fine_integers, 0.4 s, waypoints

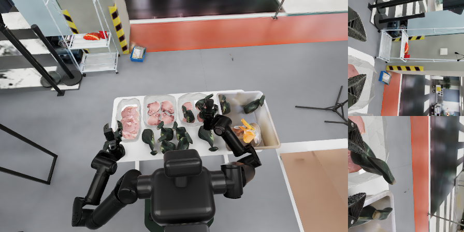R 589 -255 235, 84 -23 -49, -21 -97 10, 64. L 455 422 282, 93 25 -27, 26 -97 -1, 57. Camera -132 31 1374, 49 -2 -87, -5 -100 -1
58904,-25469,23530,25493,-1931,14745,6446,45457,42216,28242,-23589,-3035,-17925,5692

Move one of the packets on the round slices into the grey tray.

53878,-9787,22772,28158,2977,13901,7172,45461,42207,28238,-23591,-3035,-17926,5814
